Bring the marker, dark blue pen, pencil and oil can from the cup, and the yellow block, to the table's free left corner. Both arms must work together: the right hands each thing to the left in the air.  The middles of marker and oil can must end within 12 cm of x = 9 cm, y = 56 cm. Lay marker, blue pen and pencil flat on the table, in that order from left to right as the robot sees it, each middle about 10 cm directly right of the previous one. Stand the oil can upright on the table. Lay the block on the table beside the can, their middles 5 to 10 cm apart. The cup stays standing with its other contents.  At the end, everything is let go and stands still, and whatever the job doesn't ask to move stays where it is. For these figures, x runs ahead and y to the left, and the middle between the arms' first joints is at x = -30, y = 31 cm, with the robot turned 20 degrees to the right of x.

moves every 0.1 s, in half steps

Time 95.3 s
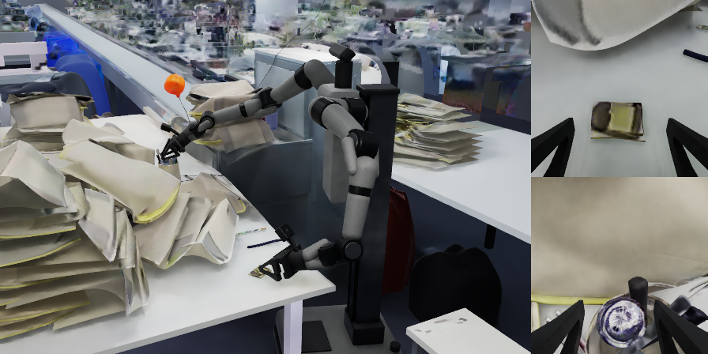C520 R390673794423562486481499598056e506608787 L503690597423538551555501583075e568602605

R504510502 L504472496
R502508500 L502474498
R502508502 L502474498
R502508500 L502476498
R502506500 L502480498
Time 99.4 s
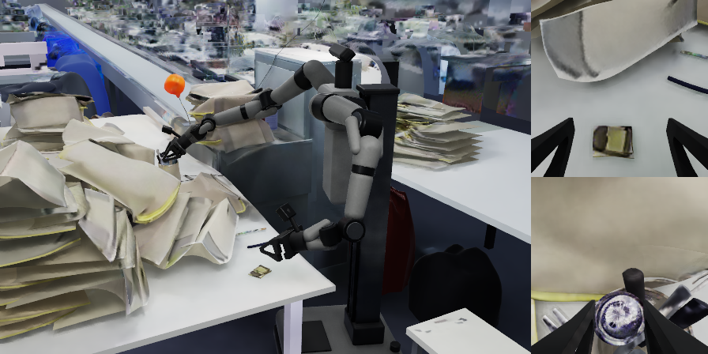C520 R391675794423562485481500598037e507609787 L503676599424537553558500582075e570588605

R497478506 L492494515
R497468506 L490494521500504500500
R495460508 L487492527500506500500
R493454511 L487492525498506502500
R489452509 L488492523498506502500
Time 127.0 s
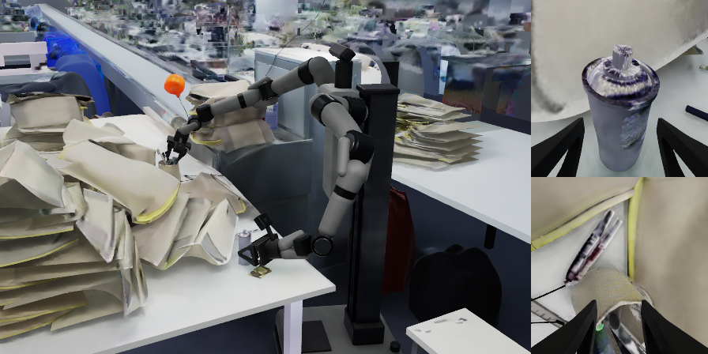C520 R401675784460592498409460486032e506598786 L486688615421530553556501583059e565604605

R500508516500500498489 L522490484
R499506510500498498495 L526488483
R497504506 L530490487
R497504506 L527492491
R500504504 L521484494
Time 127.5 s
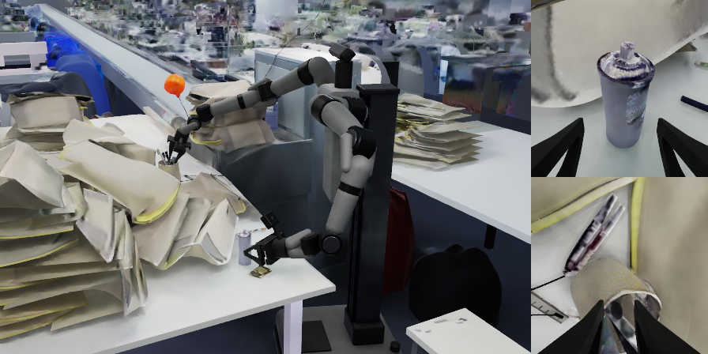C520 R401676788461592498409461485024e505599785 L490685610421530553556501583059e566600605

R500504502 L517476496
R498502502 L514472498
R498502502 L513470495
R500504502 L511468495
R500504500 L509474495
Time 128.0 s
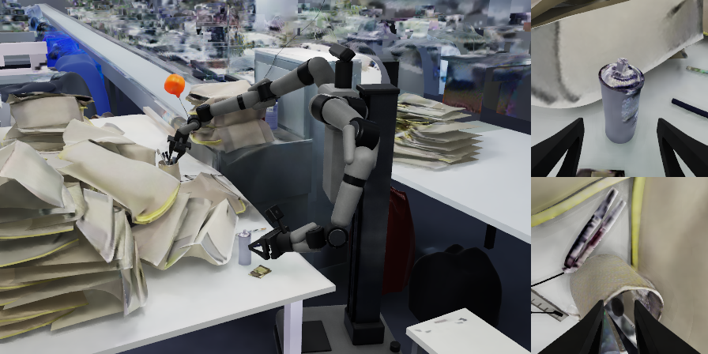C520 R401676789461592498409461485024e505600784 L494680609421531553556501583059e568594605

R500502500 L506476497
R498502500 L506474501
L506472501
R498502500 L506474499
L506478501
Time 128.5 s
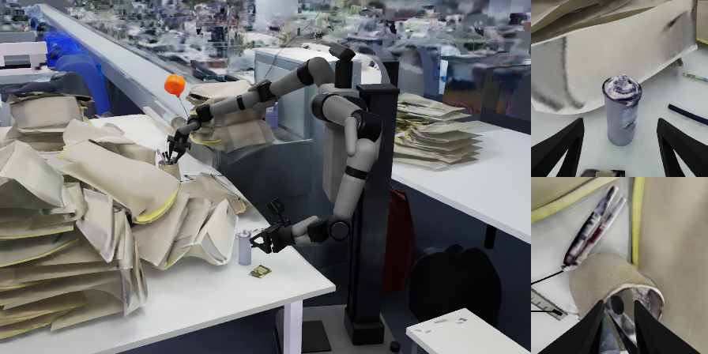C520 R401676790461592498409461485024e504600784 L495674608421531553556501583059e569589605

L506480501
R500502498 L504482500
L504482500
L504484502
L504486502
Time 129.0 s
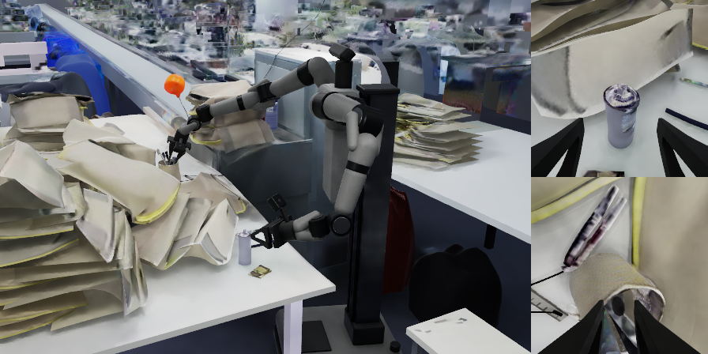C520 R401677790461592498409461485024e504600784 L495670608421531553556501583059e570586605

R498500502 L504488502
L504490502
L504492502
L504490502
L504488502
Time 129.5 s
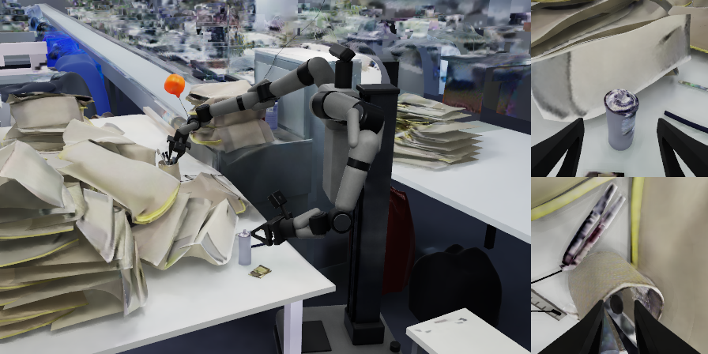C520 R400677790461592498409461485024e504600784 L496668608421531553556501583059e570584606

L504488500
R500502500 L504488500
L504490502
R500500504 L504490502
R500498504 L504488502
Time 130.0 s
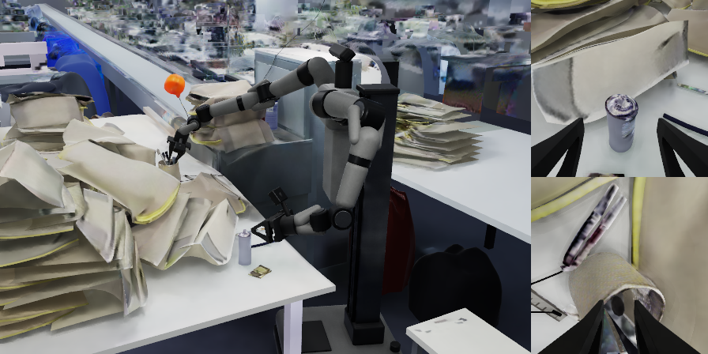C520 R400677790461592497409461485024e504601783 L496666607421530553556501583059e571582606

L504492500
L504496502
L504500502
L504500502
L502500504
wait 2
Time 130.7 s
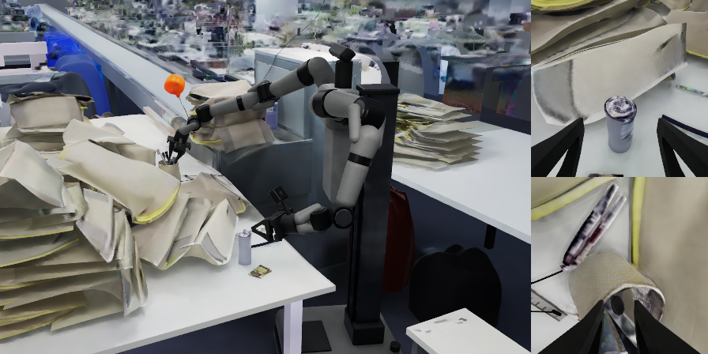C520 R400677790461592497409461485024e504601783 L496665608421530553556501583059e571581606

hold
hold
R500500500500500500494
R500500500500500500494
R500500500500500500488
R500500500500500500489
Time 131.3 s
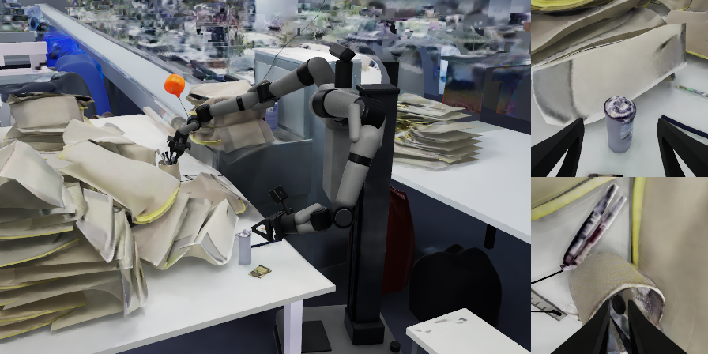C520 R400677790461592497409461485013e504601783 L496665608421530553556501583059e571581606

R500500500500500500491
R500500500500500500492
R500500500500500500495
R500500500500500500495
R500492500500500500504 L497498510498502500494
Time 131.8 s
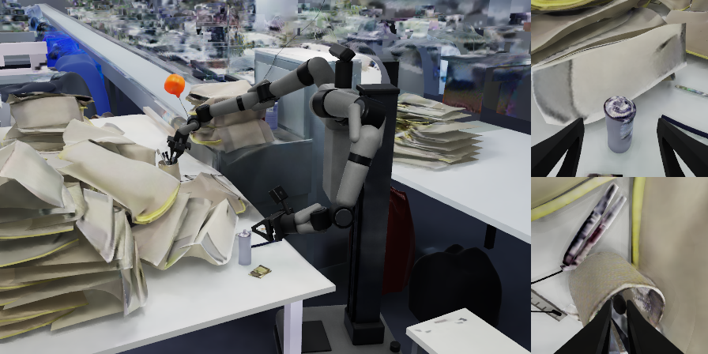C520 R400677790461592497409461485012e504600784 L496665608421530553556501583058e571581606

R498484502 L492494521496504502494
R500474504 L489492527496506504488
R500468500 L489492527496506504492
R500464500 L489492525494506503500
R500466504 L487490527493506505500
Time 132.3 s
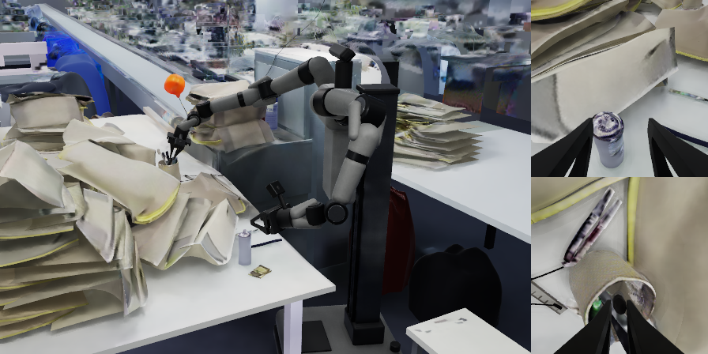C520 R401672789462592497409462485012e505597786 L494663615423531556560505580044e571579607

R500472504 L490492521496504504500
R502472500 L490494519496504504500
R504470496 L490494519496504504500
R504466496 L490494521496504504500
R504464498 L489492523496504504500
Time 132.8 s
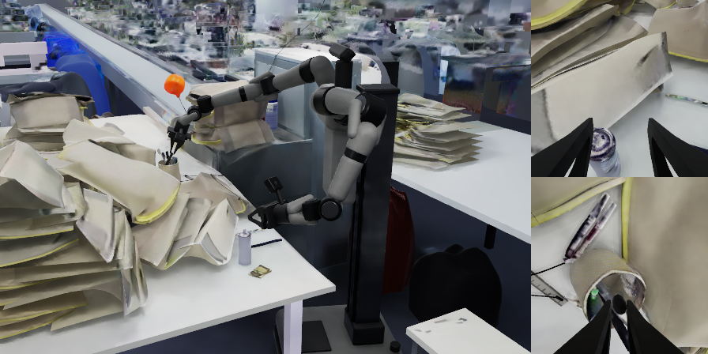C520 R402665788461592497409461485012e508593789 L492662620424531557563510577044e572578607

R506466499 L489492523496504504500
R506466499 L488492521496504504500
R504476502 L491494513
R502474502 L493496513496504502500
R502474502 L492496517496504502500
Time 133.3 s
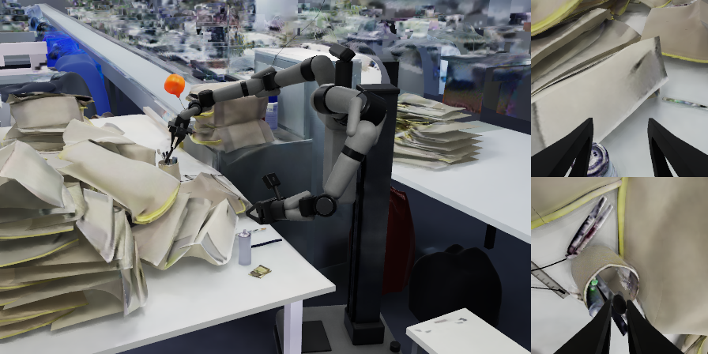C520 R403659787461592497409461485012e510589791 L491661624426532559565512575044e572578607

R502466498 L490492519496504504500
R500462500 L488492519496504504500
R502464500 L488492519496504504500
R502466502 L488492519496504504500
R502468500498502502500 L488492519496506504500
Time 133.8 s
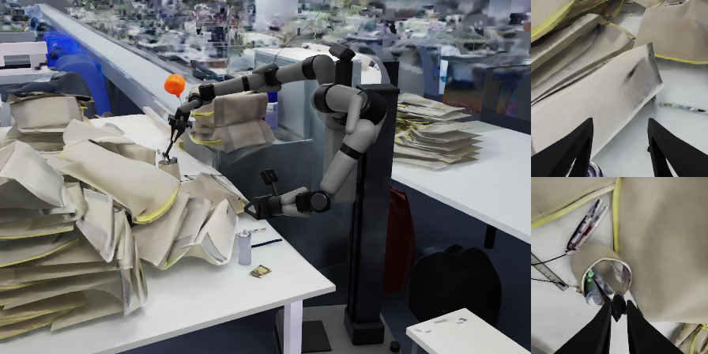C520 R404652786461592497409461485012e511586792 L489660628427533560567516573044e572577607

R502478502 L491494513
R506480499496504500500 L490492517498504504500
R509478493494504499500 L488492523495504506500
R509470489492502499500 L485490529495506506500
R509468493492502501500 L485490527495506506500
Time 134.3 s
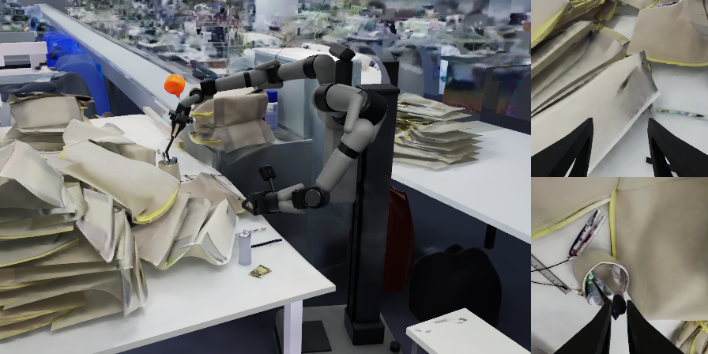C520 R405647783461592493409461487012e513583794 L488659633429534561569519570044e572576607

R511472495492504501500 L485490527495506506500
R506480497494504499500 L488492519
R509488491492504499500 L488492521498504504500
R516494484488504499500 L488492523496504504500
R518496482486504500500 L485488531493506505500
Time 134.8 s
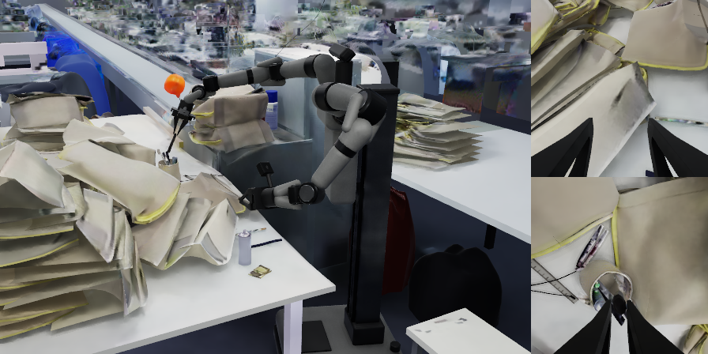C520 R409643779462591484408461493012e516581796 L485657639431535563572523566044e572576607

R516496486486504502500 L485488529493508505500
R513496487488504503500 L485490527495506506500
R515502488488504501500 L485490527495506506500
R518504484486506499500 L485490529495506506500
R520506482486506499500 L485488529495506506500
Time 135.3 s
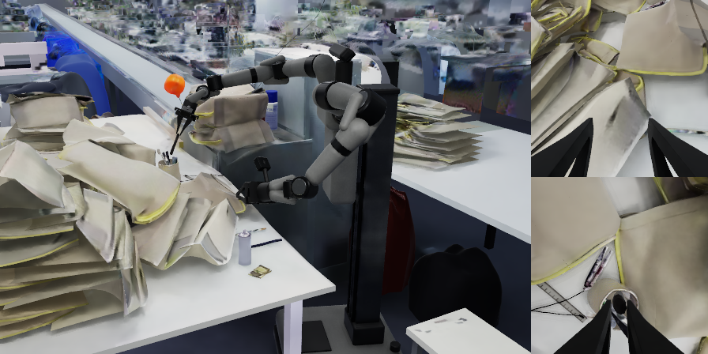C520 R413642774462589474408460499012e520579799 L483655645433536565574528561044e571576607

R518504484486504500500 L485488531493506505500
R516504486486504500500 L485490529493506505500
R518504486486504500500 L485488527495506506500
R518504484486504500500 L485490527495506506500
R518504482486504500500 L485488531495508506500
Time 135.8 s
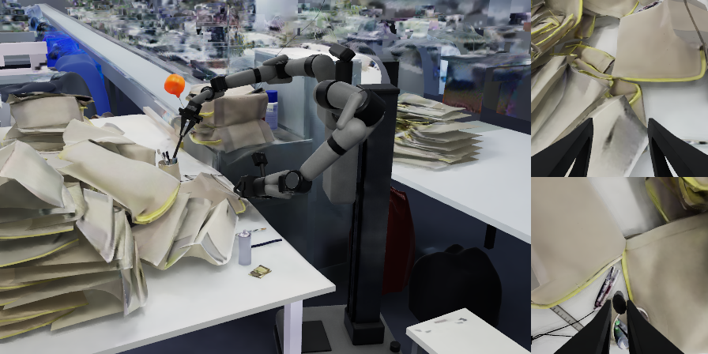C520 R417642769461585464408460506012e523579802 L480654652435537566576533556044e571577607

R518504484486506500500 L485488531495508506500
R518506484486504499500 L487488529496506504500
R518504486486504499500 L487490527496506504500
R518504484486504500500 L485488529493506505500
R518504480486504500500 L485488531493506505500
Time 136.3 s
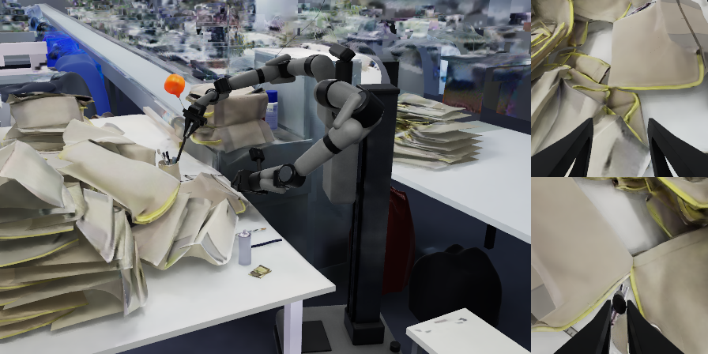C520 R421642763461580454408462513012e526579804 L478652658438539568578536550044e569577607

R518504480486504500500 L485486531495506508500
R516504484486504500500 L485488527495506506500
R518504484486504500500 L487490527495506506500
R518504482486504499500 L487488531495508506500
R518504480486504499500 L485488531495508506500
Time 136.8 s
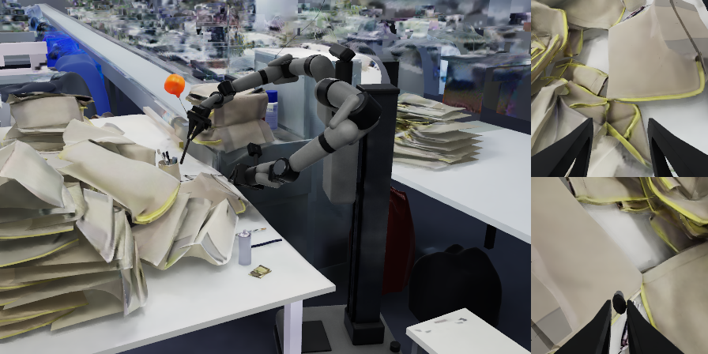C520 R426642758460574446408465519012e528579806 L475650665440540569579541545044e568579607

R518502480486504500500 L485488531495506506500
R518504482486504500500 L487490529495506506500
R518504482486504500500 L489490531495508506500
R518504482486504500500 L485488529493506505500
R518504480486504499500 L487486531493508505500
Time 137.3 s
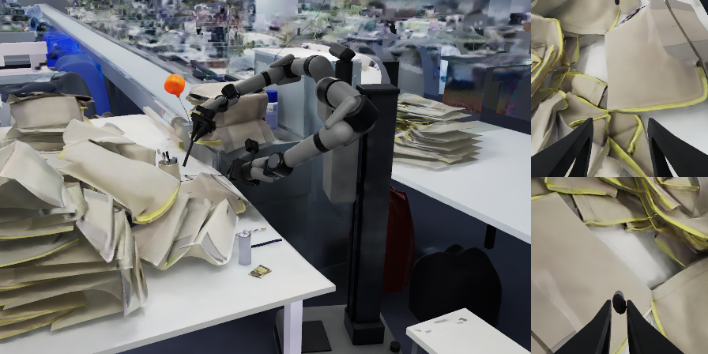C520 R430642752459567438409468525012e531579808 L473649671442542570580545539044e566581607

R518504482484504498500 L486486533495508506500
R516502484486504500500 L487490529496506504500
R518504484486504500500 L489490531496508504500
R518504482486504499500 L489488531495508506500
R518504480486504499500 L489490531493508505500
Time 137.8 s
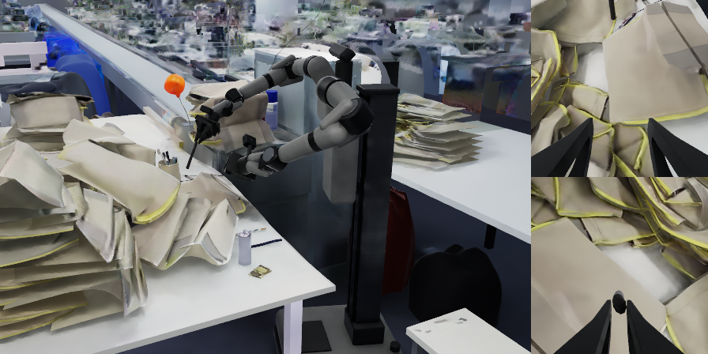C520 R434642748459559431409471530012e532579809 L470647677444543571580549534044e563583607

R518504480486504500500 L488490533494508503500
R518504482486504500500 L489488531496508504500
R518504484486504499500 L489488531495508506500
R518502484486504499500 L489490531495508506500
R518502480484504498500 L488488533496508504500
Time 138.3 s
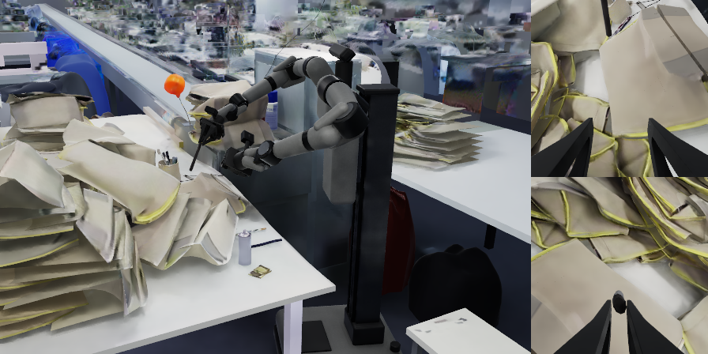C520 R439642742458550424409476535012e534580810 L468645684447545571581552527044e559585607

R518504480484504498500 L488488533496508504500e477500508
R518506482486504499500 L489488531495508506500e477498510
R518504482486504499500 L485490527493506505500
R516502482486506499500 L483490524493506505500
R518504482486506499500 L485492529494508503500
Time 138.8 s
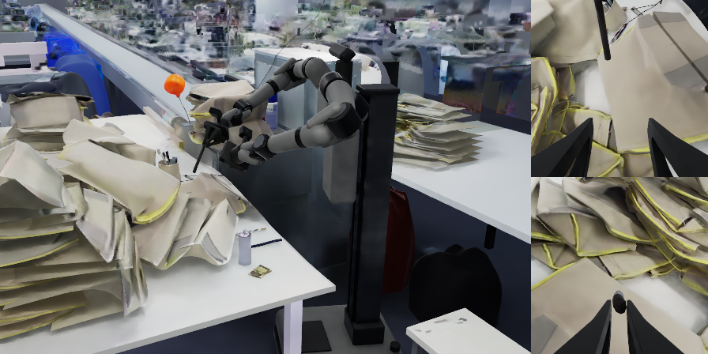C520 R444642736456540419410481539012e535582810 L466643691450547572581555520044e554586608

R518504482484504500500 L485492529494508503500
R516504484486504499500 L485490525493506505500
R518506482486504499500 L488494523496504504500
R518502478484504498500 L485498525496504504500
R518504480484504498500 L485498525496506504500
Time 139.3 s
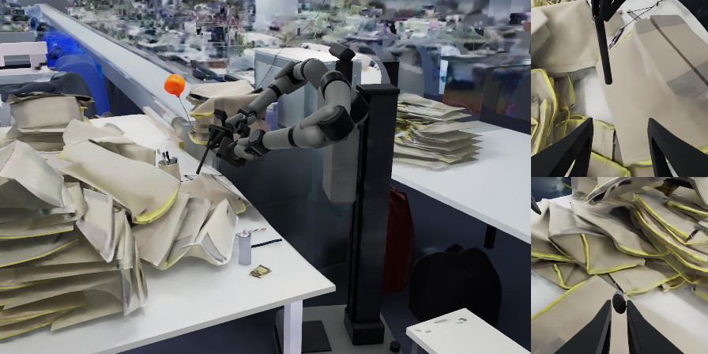C520 R448642731455529415411487543012e535585811 L463642698452549573580558515044e550588609

R516504484486504499500 L486498521498504504500
R516502484488504499500 L486498519498504504500
R511502487492504497500 L489500513
R509502489492504497500 L489502511
R507502489490504499500 L489506509e485500508
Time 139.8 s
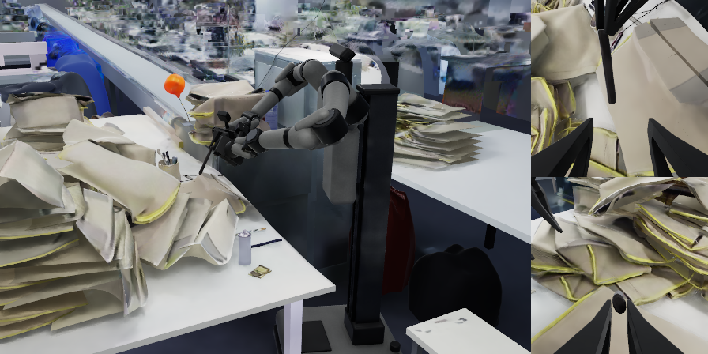C520 R451642728454523414411490545012e535586811 L461642701453549573580559512044e547590611

R511504487490504499500 L487506509e485502508
R511506487490502499500 L489504509
R509502487492502499500 L489502511
R507502489494502499500 L489502507
R507502491494502499500 L489502505
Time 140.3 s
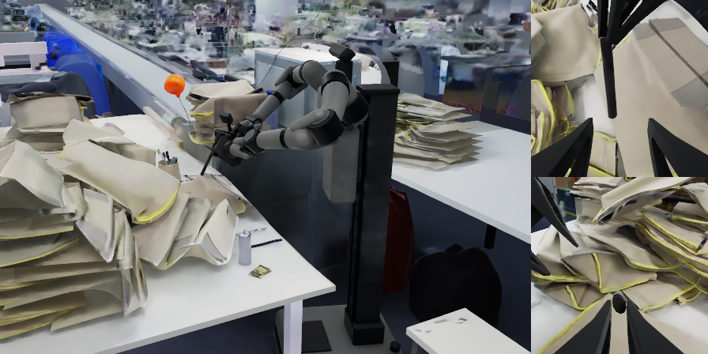C520 R453642725453517413412494546012e535589811 L460644704454550573580559511044e544591612

R507502491494502499500 L487502505
R509504491494502497500 L487502505
R509502489494502497500 L489502505
R505502492 L490502503
R505502492494502499500 L490504503
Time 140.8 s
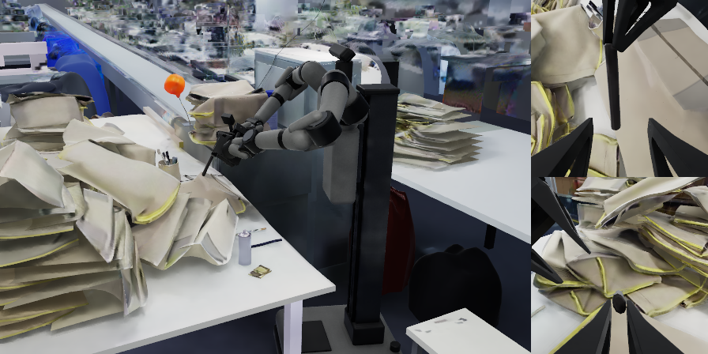C520 R455643723453514413412496547012e534590811 L459644705453550573580559511044e542592613

R505502492494502499500 L490504503
R507504491494504499500 L489504505
R507502491494504499500 L489504505
R509502489494502499500 L489504505
R507502491 L490504503
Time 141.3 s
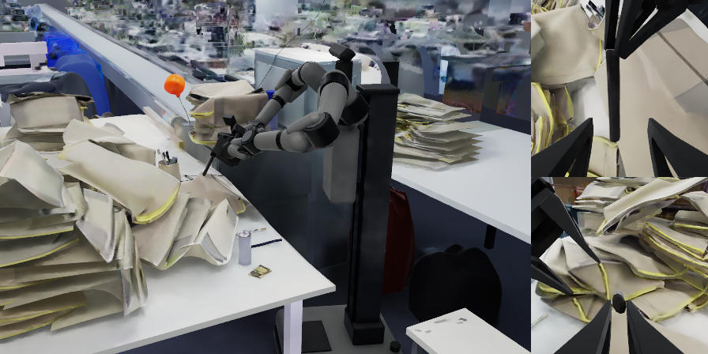C520 R456643722452510413413498548012e534592811 L458645707453550573580559511044e541594613

R505502494 L490502501
L492502499
L492500497
L492500497
L492500497
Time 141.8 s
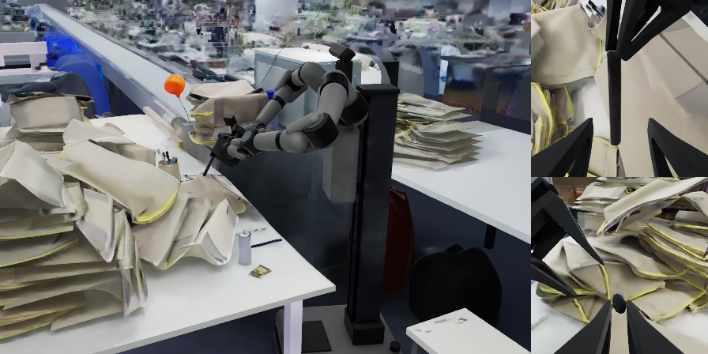C520 R456643721451509413413499549012e534592811 L458645707453550573580559511044e540594614

L494500497
hold
hold
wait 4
L496504504498500500494
L491506509498500500494
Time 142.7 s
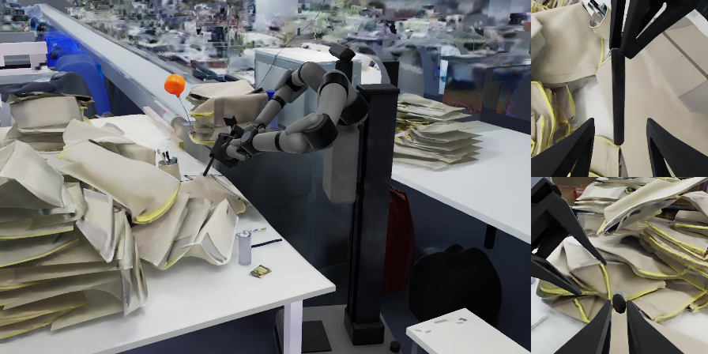C520 R457643721451509413413499549012e534592811 L456646707452550573579560511040e540595614

L491508513500500500491
L493508513500502498495
L493512511
L491510511
L495510512
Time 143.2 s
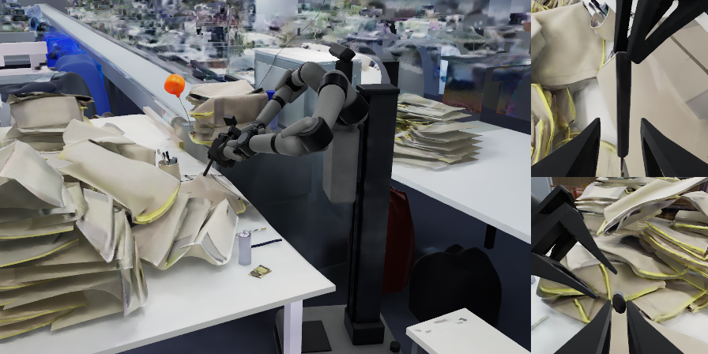C520 R457643721451509413413499549012e534592811 L454647710452549573579560512032e537598616

L499508508
L499506506
L497508506
L497510508
L497508508
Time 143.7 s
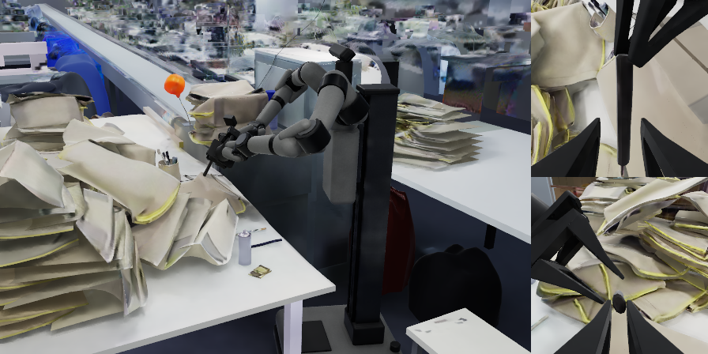C520 R457643721451509413413499549012e534592811 L452649712452549573579560512032e535599617

L497508508
L497508508
L497510508
L497508506
L500506504
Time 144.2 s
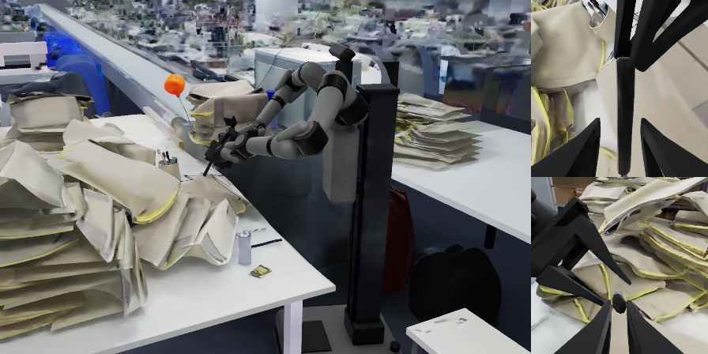C520 R457643721451509413413499549012e534592811 L451650713452549573579560512032e534601618

L500506504
L499508506
L497510508
L499506506
L502504502500502498494
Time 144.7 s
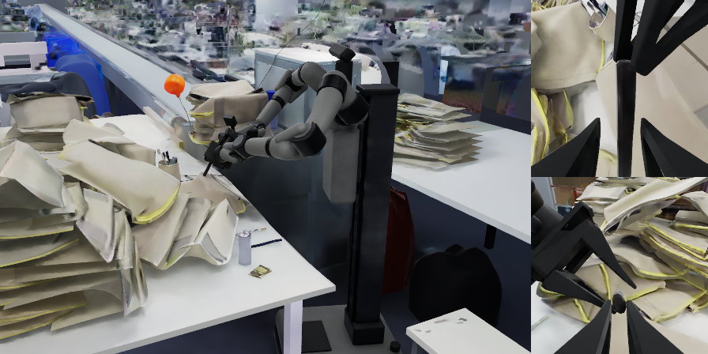C520 R457643721451509413413499549012e534592811 L450651714452549573579560512031e533602619

L502504500500502498494
L502504498500500498488
L504502500500502498488
L504500502500502498488
L502498502500500500492
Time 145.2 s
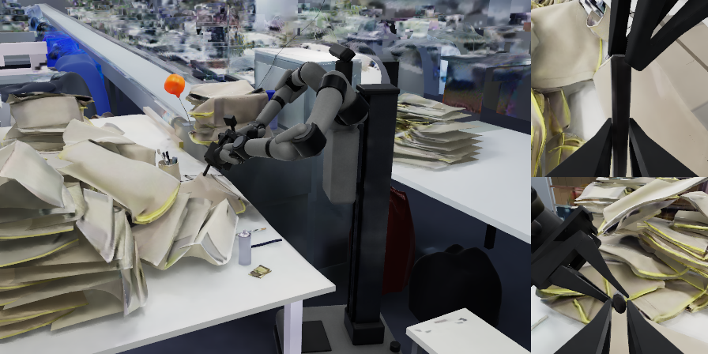C520 R456643721451509413413499549012e534592811 L451652714453550573580559512013e533602619

L502498500500500500493
L500500500500500500495
L502500502500500500495
L500500500500500500504
hold
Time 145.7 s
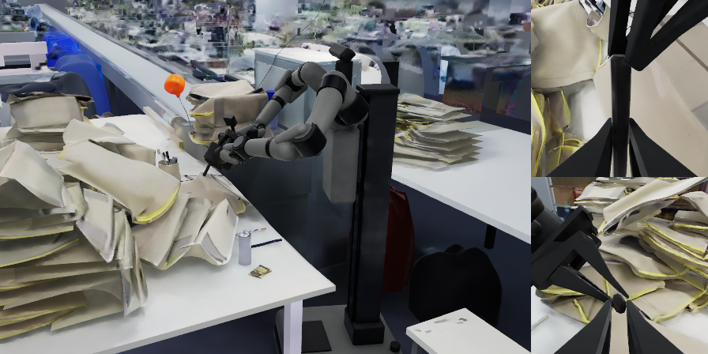C520 R456643721451509413413499549012e534592811 L451652714453550573580559512012e533602619

hold
hold
R500500500498500500529
R500500500498500500529
R500500500498500500521
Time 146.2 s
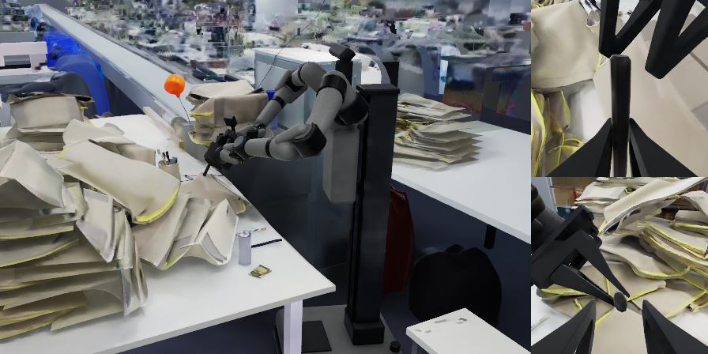C520 R457643721451509413413499549038e534592811 L451652714453550573580559512012e533602619

hold
hold
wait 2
R501498510 L505494492
R504498521 L510488483
R503498532 L514488477
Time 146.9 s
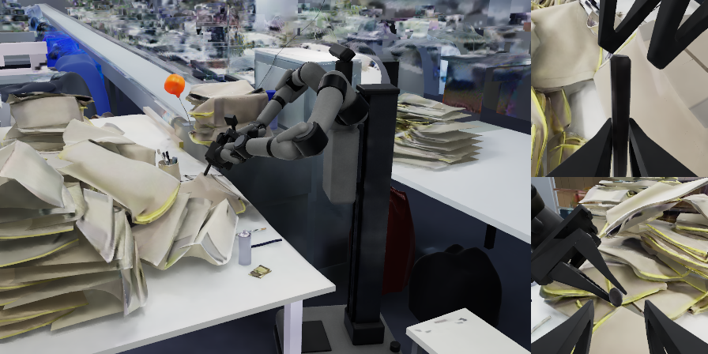C520 R457642722452508413412499548040e535591811 L452651713453550573580559511012e534601618

R502500536 L517492474496502500500
R502498536 L519492476
R502500536 L521494476496504498500
R501502528 L516498484
R499502526 L516504482496504498500
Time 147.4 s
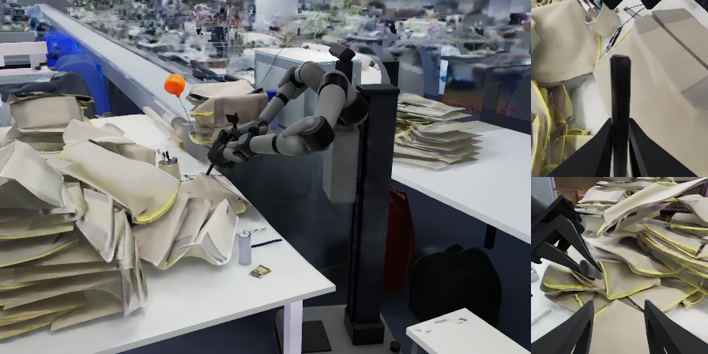C520 R458641729452508412412499548040e538588812 L455649707454551572580559509012e538596615

R501498528 L520506482494506499500
R498496534 L522508478492506499500
R498498536 L521508476490506499500
R499498530 L518508480492506499500
R497498524 L518508480492506499500
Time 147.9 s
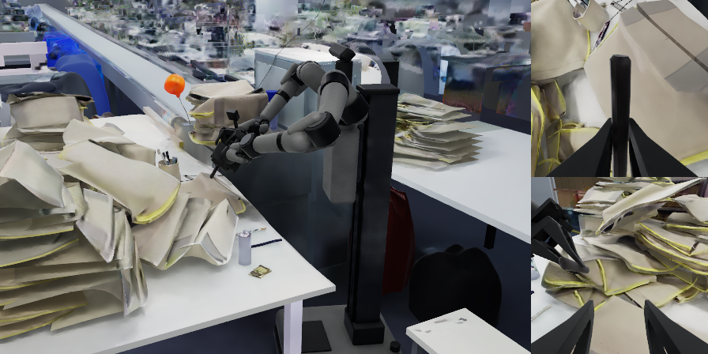C520 R459640735452508412412499548040e540585813 L459650702458556571581559502012e542593613

R498498518 L522510478490508499500
R498498518 L522510478490508499500
R498498518 L521510476490508499500
R496500518 L520510480492508499500
R497500512 L520508480492506499500
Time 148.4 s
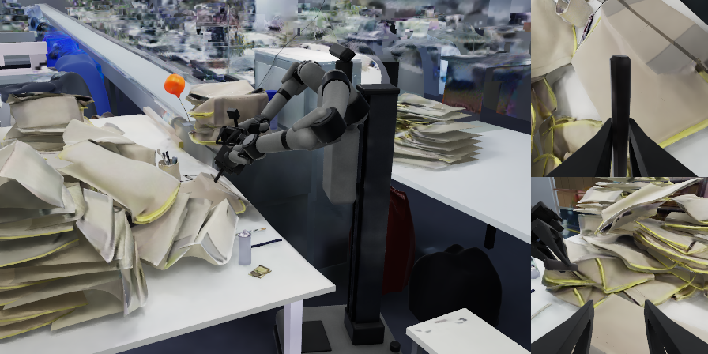C520 R459640737452508412412500548040e541584813 L464653697462561570581558493012e546589611

R497502508 L520510478492506499500
R497500506 L523510476490508499500
R497500506 L521510474490508499500
R497500506 L518508480492506499500
R499500506 L520510480492506499500
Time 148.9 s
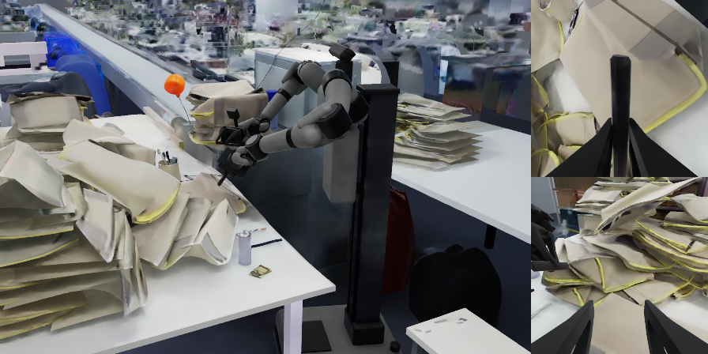C520 R459640738452508413412500548040e541584813 L468655691466566567581557486012e549586610

R500502504 L522510478492508499500
L523510476490508499500
L521510474490508499500
L520510480492506499500
L520510478492506499500
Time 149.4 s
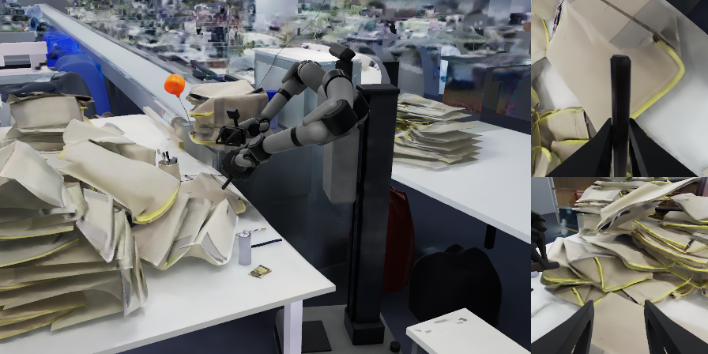C520 R459640738452509413412500548040e541584813 L472657687469570565580555478012e552584610

L522510478490508499500
L521510476490508499500
L521510476490506499500
L520510478492506497500
L520508478492506497500
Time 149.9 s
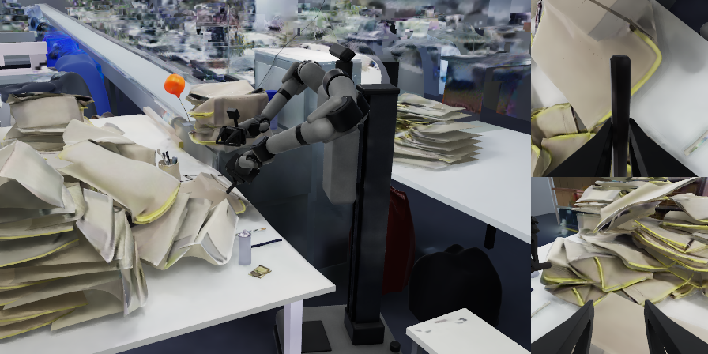C520 R459640738452509413412500548040e541584813 L476659681474574561580553470012e555581609

L521510476490508499500
L521512472490508499500
L521512474490506499500
L519510476492506499500
L519510476492506499500
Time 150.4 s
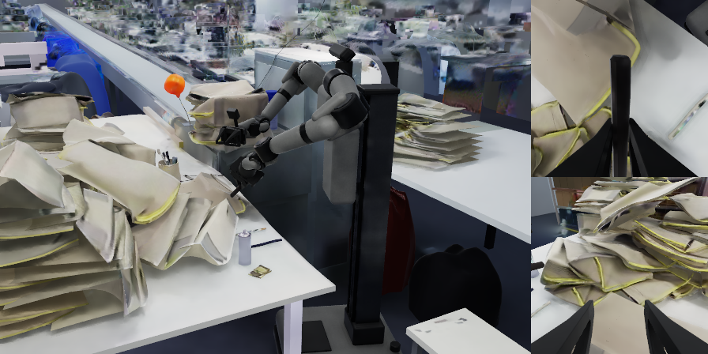C520 R459640738452509413412500548040e541584813 L481661676477578558578550462012e558579609

L521510476490506499500
L521512472488506497500
L521512474490506497500
L518510478492506499500
L521512476492506499500
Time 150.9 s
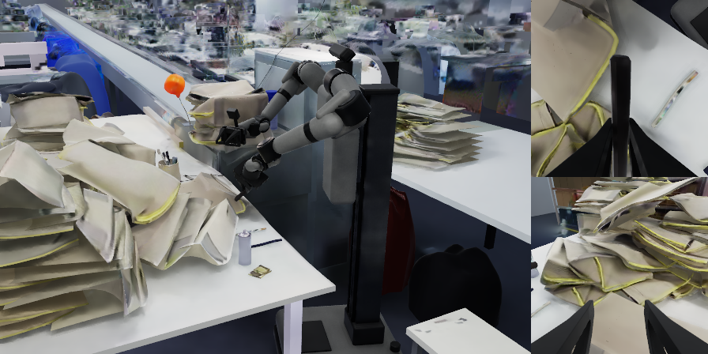C520 R459640738452509413412500548040e541584813 L486663671481583553576547455012e561577609

L521510474490506499500
L521510472490508499500
L521510472490508499500
L519510476492506497500
L519512472490504497500
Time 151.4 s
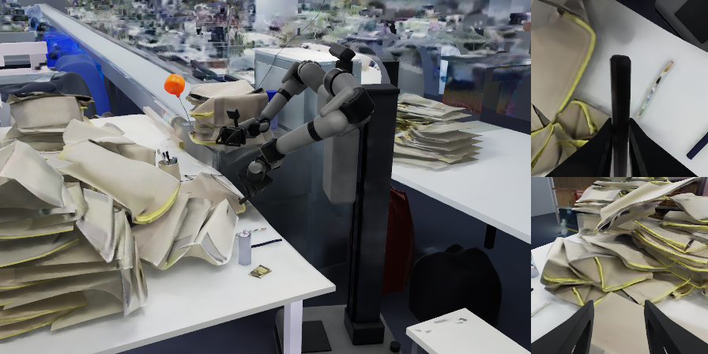C520 R459640738452509413412500548040e541584813 L490665666485586549573543447012e564575609

L519512472490506499500
L521512470490506499500
L521512472490506499500
L519512472490506499500
L519510474490506497500
